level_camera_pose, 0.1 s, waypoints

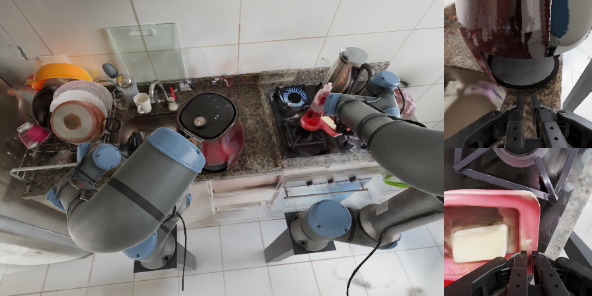R 500 849 583, -13 99 0, 38 4 -92, 6. L -251 834 470, 75 59 32, 39 1 -92, 13. Camera 968, -2 86 51, 100 2 0
R625712396487599500538504408006 L437708367575559532539501408013

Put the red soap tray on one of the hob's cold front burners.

R648712396487599501528504404000 L437709367574559532540501408012
